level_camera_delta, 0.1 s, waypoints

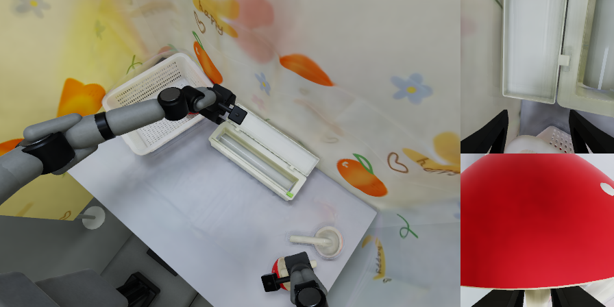R 212 852 -107, 19 98 4, -27 1 96, 21. L -9 751 371, 40 91 12, -51 33 -79, 54. Camera 897, 0 96 29, 100 0 0

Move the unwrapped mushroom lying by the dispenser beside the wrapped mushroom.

R501508506501499499479 L501500500500500500501
